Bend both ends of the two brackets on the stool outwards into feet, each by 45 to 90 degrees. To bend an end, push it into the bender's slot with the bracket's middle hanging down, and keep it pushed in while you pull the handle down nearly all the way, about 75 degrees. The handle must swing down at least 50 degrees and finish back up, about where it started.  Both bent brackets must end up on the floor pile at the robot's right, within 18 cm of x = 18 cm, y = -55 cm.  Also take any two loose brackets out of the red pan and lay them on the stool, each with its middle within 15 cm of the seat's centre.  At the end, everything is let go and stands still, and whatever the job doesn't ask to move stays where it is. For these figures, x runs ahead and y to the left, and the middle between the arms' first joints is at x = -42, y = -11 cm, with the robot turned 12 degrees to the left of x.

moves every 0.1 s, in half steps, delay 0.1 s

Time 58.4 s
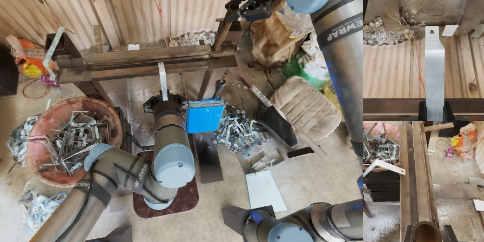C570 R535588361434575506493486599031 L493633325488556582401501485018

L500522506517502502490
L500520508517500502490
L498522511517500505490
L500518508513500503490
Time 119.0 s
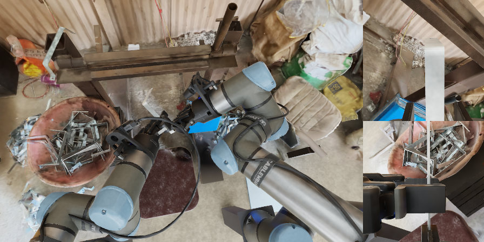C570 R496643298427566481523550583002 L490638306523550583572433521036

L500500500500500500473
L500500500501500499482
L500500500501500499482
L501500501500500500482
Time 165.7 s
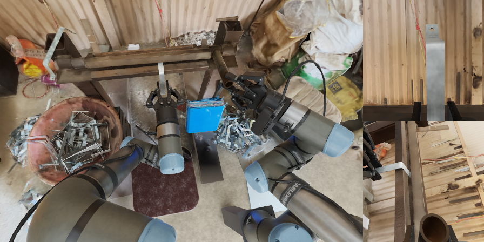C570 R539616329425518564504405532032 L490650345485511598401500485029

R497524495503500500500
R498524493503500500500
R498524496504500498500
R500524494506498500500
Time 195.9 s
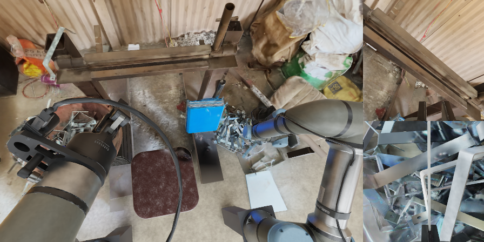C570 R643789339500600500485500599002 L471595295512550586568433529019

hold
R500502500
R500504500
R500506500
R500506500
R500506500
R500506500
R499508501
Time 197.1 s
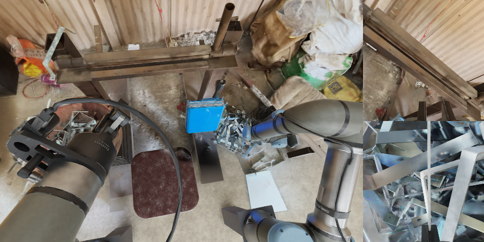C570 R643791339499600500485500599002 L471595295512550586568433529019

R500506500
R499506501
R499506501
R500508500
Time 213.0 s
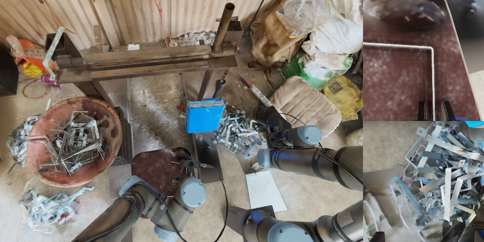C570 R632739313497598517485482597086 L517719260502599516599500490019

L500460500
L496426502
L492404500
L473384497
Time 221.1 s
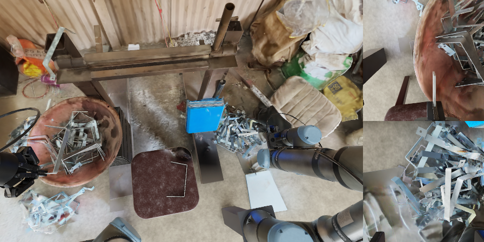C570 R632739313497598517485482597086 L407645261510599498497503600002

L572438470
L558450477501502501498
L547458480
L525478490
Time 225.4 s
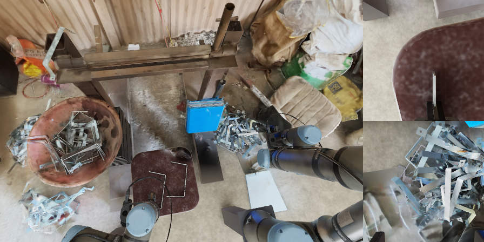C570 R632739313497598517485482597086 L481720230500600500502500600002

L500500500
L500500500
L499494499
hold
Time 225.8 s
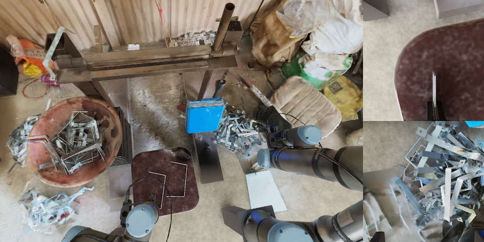C570 R632739313497598517485482597086 L481719230500600500502500600003

L500498500500500500516
L501498501500500500516
L501498501500500500516
hold
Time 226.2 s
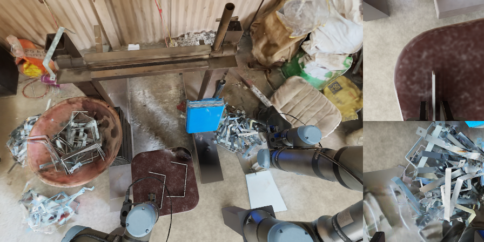C570 R632739313497598517485482597086 L481719230500600500502500600017

hold
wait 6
L500494500
L500488500
L500472500
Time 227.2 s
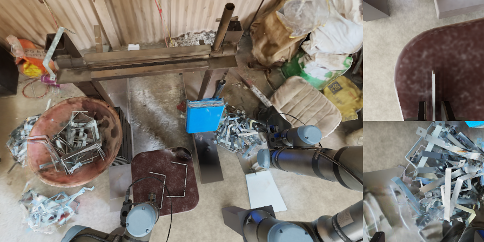C570 R632739313497598517485482597086 L481719230500600500502500600018

L500460500
L499428501501500499540
L500406500500500500540
L500386503501500499540
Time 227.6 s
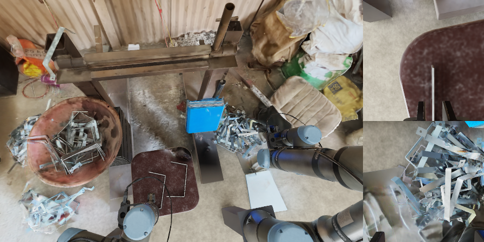C570 R632739313497598517485482597086 L481709230500600500502500600027

L500384500500500500540
L499384501500500500539
L500386500500500500526
L500430500500500500512
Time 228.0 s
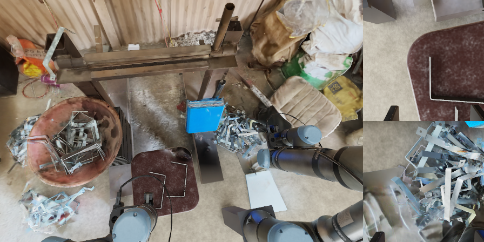C570 R632739313497598517485482597086 L481688230500600500502500600080

L500470500
hold
hold
hold
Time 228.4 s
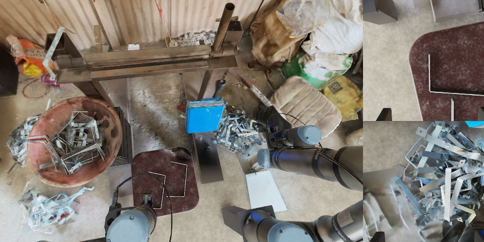C570 R632739313497598517485482597086 L481681230500600500502500600087

hold
hold
hold
hold
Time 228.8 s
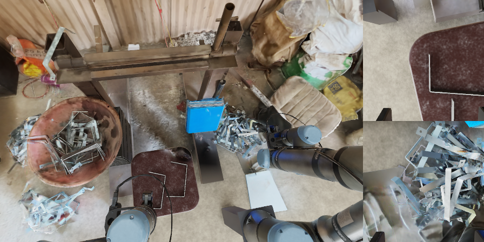C570 R632739313497598517485482597086 L481682230500600500502500600087

hold
hold
hold
hold
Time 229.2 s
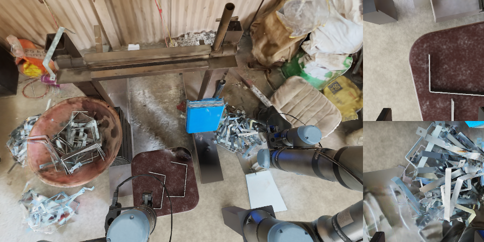C570 R632739313497598517485482597086 L481682230500600500502500600087

hold
hold
hold
hold
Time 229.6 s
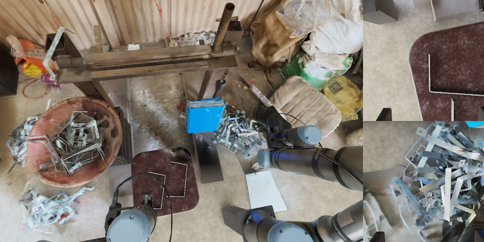C570 R632739313497598517485482597086 L481682230500600500502500600087

done
